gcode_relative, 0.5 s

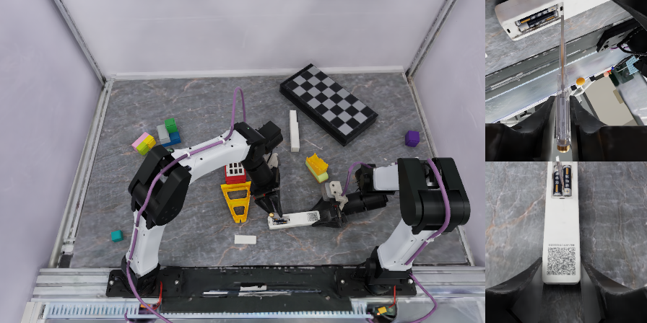R 180 -162 18, -10 93 -37, 99 10 0, 36. L 164 -49 107, -43 -43 -79, 9 -89 44, 13. Camera -164 13 955, 49 3 -87, 0 -100 -3

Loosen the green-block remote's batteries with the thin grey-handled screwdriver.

T1 G91 G1 X0.0 Y0.0 Z0.0 A0.0 B0.0 C0.0 S9.1
T2 G91 G1 X1.8 Y13.1 Z-1.6 A0.6 B0.9 C1.7 S0.0
